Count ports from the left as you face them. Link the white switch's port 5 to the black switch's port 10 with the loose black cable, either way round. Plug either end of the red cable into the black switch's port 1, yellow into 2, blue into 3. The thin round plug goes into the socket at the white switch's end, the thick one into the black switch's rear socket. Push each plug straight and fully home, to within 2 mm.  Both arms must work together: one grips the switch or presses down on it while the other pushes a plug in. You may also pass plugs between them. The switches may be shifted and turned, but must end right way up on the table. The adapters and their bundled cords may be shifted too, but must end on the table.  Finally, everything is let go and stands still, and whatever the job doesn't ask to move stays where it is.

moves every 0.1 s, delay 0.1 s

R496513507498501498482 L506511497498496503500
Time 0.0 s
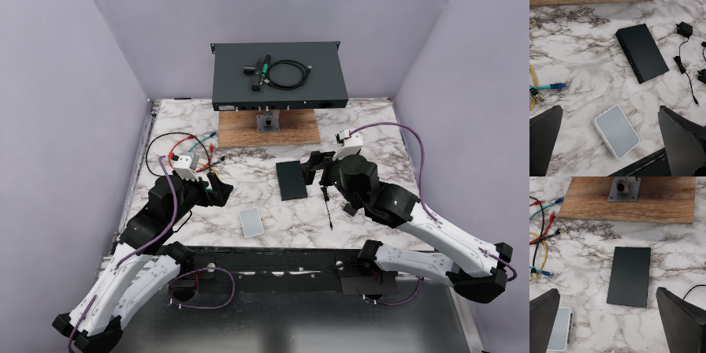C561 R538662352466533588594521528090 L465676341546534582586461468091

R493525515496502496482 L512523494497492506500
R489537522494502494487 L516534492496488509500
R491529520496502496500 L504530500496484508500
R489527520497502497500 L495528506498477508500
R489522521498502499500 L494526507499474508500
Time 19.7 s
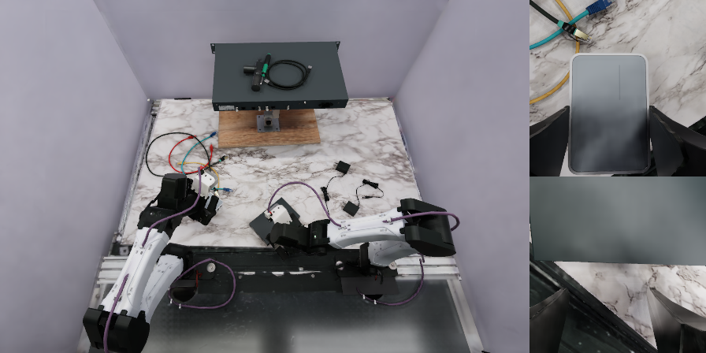C561 R518732314463583541572498570072 L450710337540572557582499443070

R487496513503507504500 L503500496500505499490
R484496517502510503500 L504500497500504499490
R480496521502515502500 L504500497500504499490
R477495522501519502500 L503500498500503499490
R478495523501522503500 L503500498500503499490
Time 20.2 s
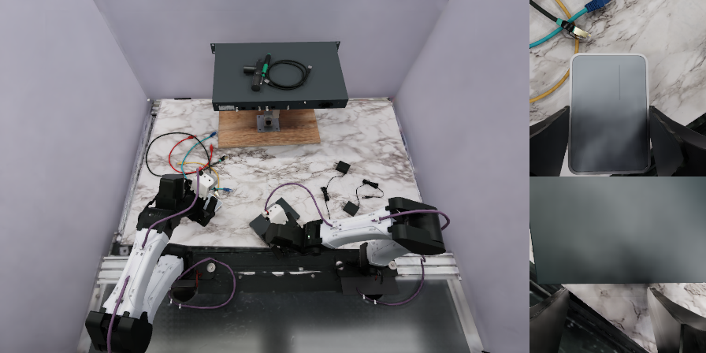C561 R513733316464582544575498566072 L450710337542572556581499441070

R481496524501524502500 L502500499
R484496527502527501500
R485496527501528501500
R487496528501529501500
R490496528501529501500
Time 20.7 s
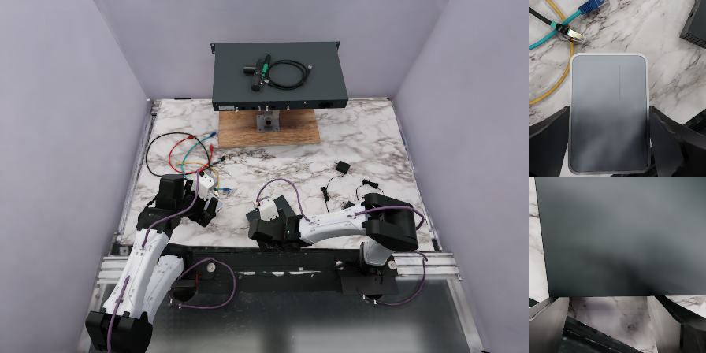C561 R504733321473582551588500547072 L451710336544571555579498439070

R492496529501529500500
R493496530502529500500
R495496531502529499500
R497496532502530499500
R499496533502530499500
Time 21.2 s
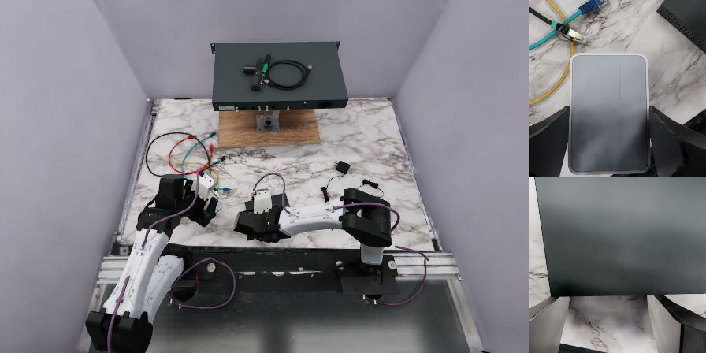C561 R497733328488582555598501520072 L451710336544571555579498439070

R501496533503529498500
R504496534503529498500
R506496534503528497500
R508496534503529497500
R509496535503529497500
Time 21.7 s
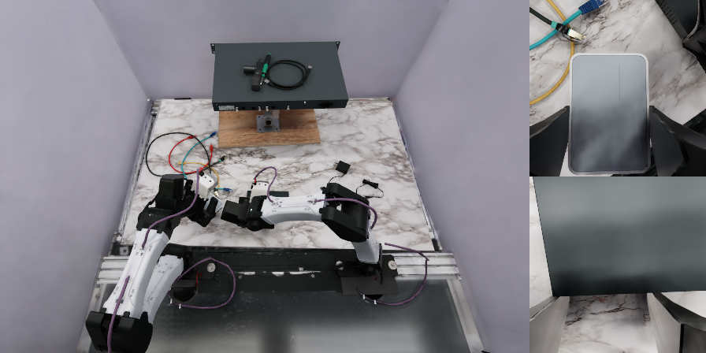C561 R493733336503583555600502491072 L451710336544571555579498439070

R511496534503528496500
R514496534503528496500
R516496534503528496500
R516496536503528496500 L505500498500503499490
R515496539503528497500 L511499496500507497490
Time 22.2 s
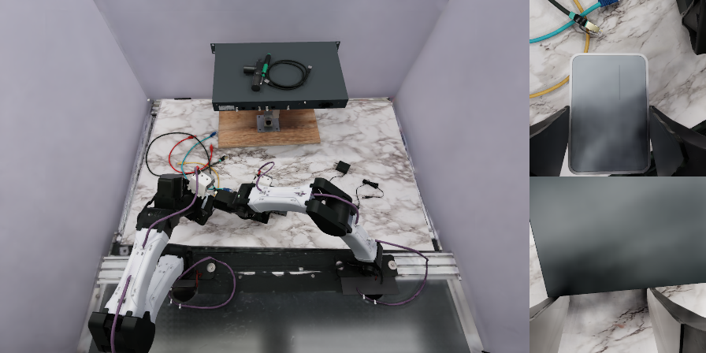C561 R493733343520584551593500464072 L447711338535573559585502447070

R514497543503529499500 L518498493500511495490
R513499539503523500500 L525498489499516493490
R513501540503522501500 L531498486499520492490
R511503539502521502500 L535499483498524491490
R512500529501519500500 L520499489499514494490
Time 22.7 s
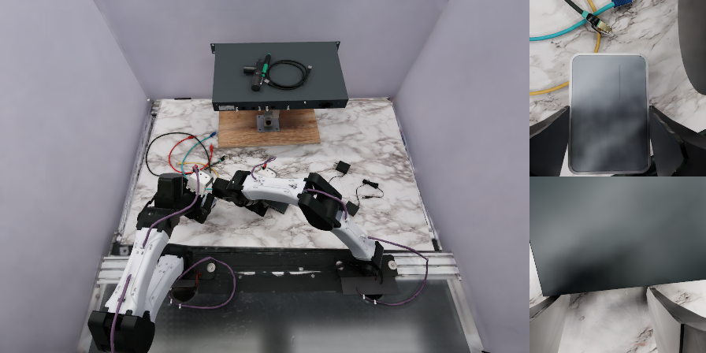C561 R494732353532583546582500443072 L447710338536572559584502446070

R500500500500500500500 L500500500500500500490
R500500500 L500500500500500500490
R502500498 L498500501
R504500499 L497500502
R505500499 L496500503500497501490
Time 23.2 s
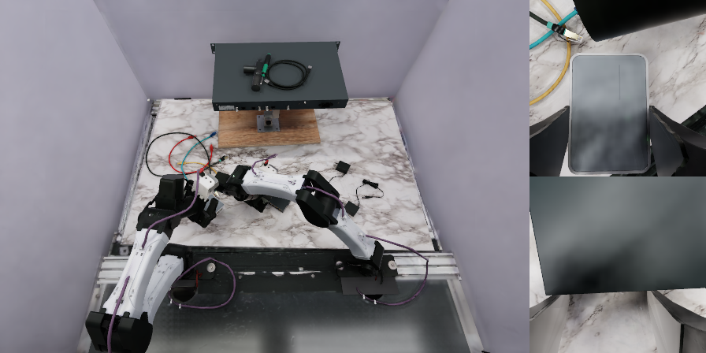C561 R493733355532583545580501440072 L452710336545571554578498438070

R505500499 L495500503501497501490
R505500499 L495500504501496502490
R505500499 L495500504500496502490
R505500499 L495501503500496502490
R508499498501500498500 L494500504500496502490
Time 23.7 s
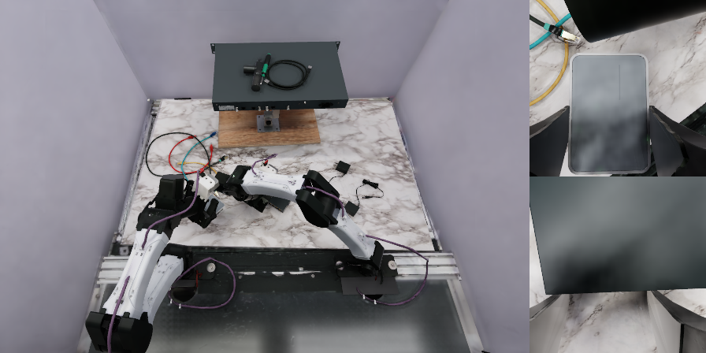C561 R493733355532583545581501441072 L452710336546571554577497437070

R510497497502499497500 L495500504501496502490
R513496496502497496500 L496500503500497501490
R514495496502497495500 L498499502
R516495502501503495500 L499499502
R517496508500509495500 L500498502
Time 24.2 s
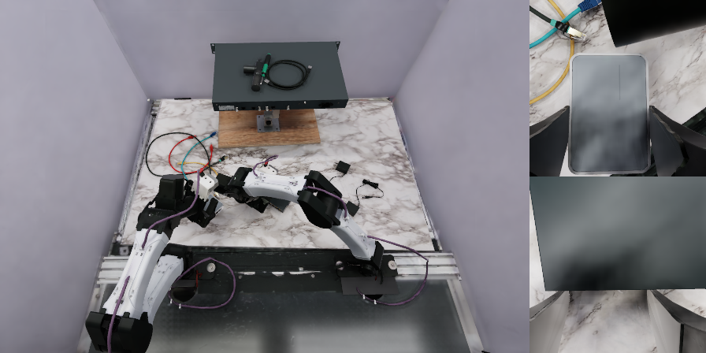C561 R493733355530582548582503443072 L451710336543572555579499439070

R516496508499509495500 L501498501
R516495511498511496500 L501498501
R516495514498513497500 L501498501
R516495515497514498500 L501499501
R516495512498511498500 L501499501
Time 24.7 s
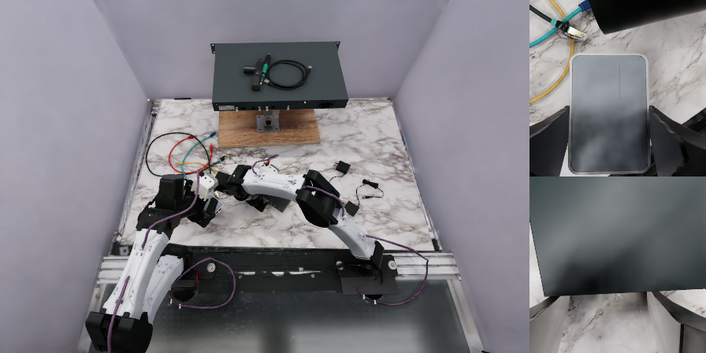C561 R494733357534583545577503437072 L451710336543572555579499439070

R517495510497511498500
R517496509497511498500
R516496510496512499500
R517496511496512498500
R516496508496509497500
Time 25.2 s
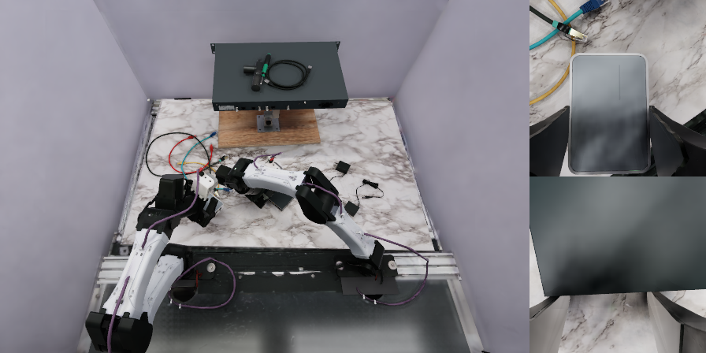C561 R495733360535585540571504430072 L451710336543571555579499439070

R515496505497507497500
R514495502498505496500
R514495502498504496500
R514495502498504496500
R514495502498504496500
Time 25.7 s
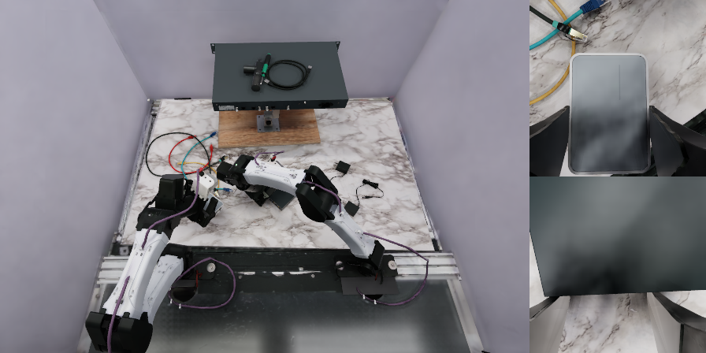C561 R496733361536585537568503427072 L451710336543571555579499439070

R513496502498503496500
R510497502499502497500
R507498500499501497500
R503500499
hold
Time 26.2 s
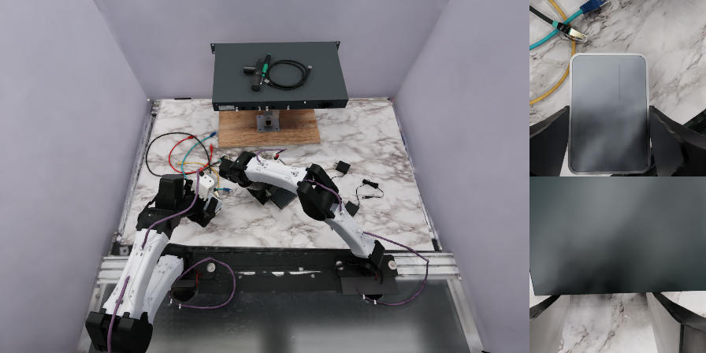C561 R499731362540585534565500424072 L451710336543571555579499439070

hold
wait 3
R496493497502499502500
R493487494504500504500
R493483494508499509500
R493478495512500515500
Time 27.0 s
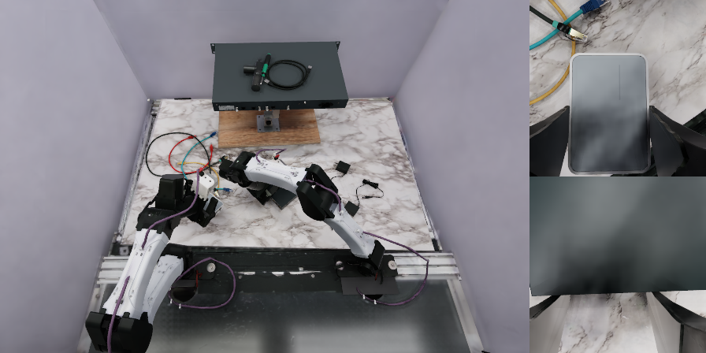C561 R499732361541585534565499424072 L451710336543571555579499439070

R492472497516499521500
R485465503520499527500
R481464508522499529500
R479467510523499530500
R488470509520500527464 L515501499501508499490
